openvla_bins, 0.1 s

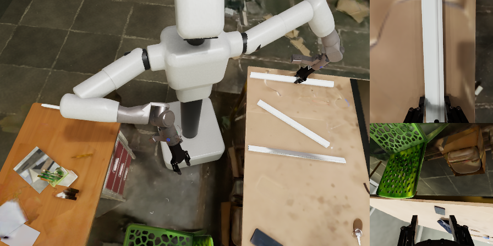R -6 197 990, 32 85 42, 64 -52 57, 54. L 673 -265 1356, -27 35 90, 14 -91 40, 32. Camera 1151, 0 -40 -92

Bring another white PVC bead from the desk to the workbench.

128 128 128 128 128 128 197 127 123 117 128 128 128 196
